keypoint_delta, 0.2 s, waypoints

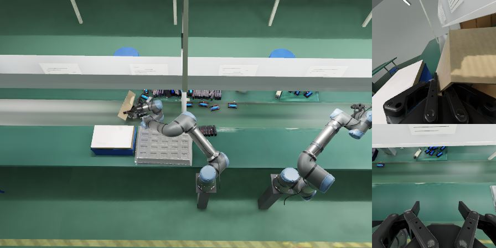R 1139 1776 1053, -1 89 46, 100 1 -1, 87. L -502 2109 1313, -97 21 -13, -3 41 91, 7. Camera 2286, 1 87 50, 100 -1 0

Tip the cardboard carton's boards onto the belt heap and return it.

R500500500500500500500500500 L497489490499494492499497500
